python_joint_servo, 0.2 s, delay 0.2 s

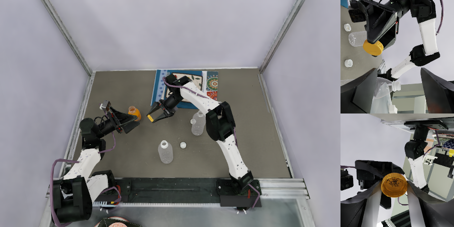R joints 36 135 122 -71 -57 83, 291 96 178, -44 72 -54, -76 -62 -21, 39. L joints 7 59 19 42 63 -84, 250 168 234, 56 -83 1, -12 -7 99, 71. Camera -141 -25 964, 50 4 -87, 1 -100 -4
right.servo_j([0.620, 2.350, 2.137, -1.246, -0.988, 1.447])
right.gripper.move(0.039)
left.servo_j([0.122, 1.024, 0.329, 0.729, 1.096, -1.458])
left.gripper.move(0.071)

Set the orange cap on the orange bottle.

right.servo_j([0.661, 2.246, 2.038, -1.103, -1.152, 1.702])
right.gripper.move(0.033)
